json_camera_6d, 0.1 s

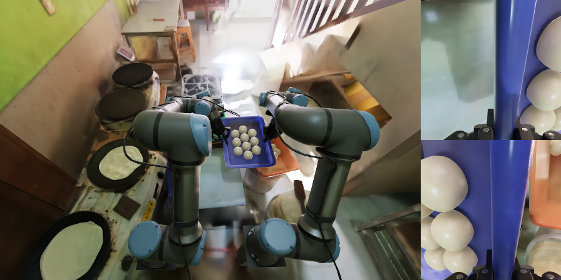R 335 5 1079, -38 85 37, 89 22 40, 17. L 87 17 1071, 42 82 39, 89 -30 -34, 18. Camera 1053, -1 -62 -79
{"right": {"position": [0.335, 0.005, 1.079], "rotation": [-0.265, -0.477, 0.838, 0.888, 0.218, 0.404], "gripper": 0.017}, "left": {"position": [0.087, 0.017, 1.071], "rotation": [0.158, -0.492, 0.856, 0.895, -0.295, -0.335], "gripper": 0.018}}

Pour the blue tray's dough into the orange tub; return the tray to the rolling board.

{"right": {"position": [0.347, 0.000, 1.090], "rotation": [-0.276, -0.486, 0.829, 0.884, 0.210, 0.417], "gripper": 0.000}, "left": {"position": [0.099, 0.014, 1.082], "rotation": [0.152, -0.506, 0.849, 0.893, -0.298, -0.338], "gripper": 0.000}}
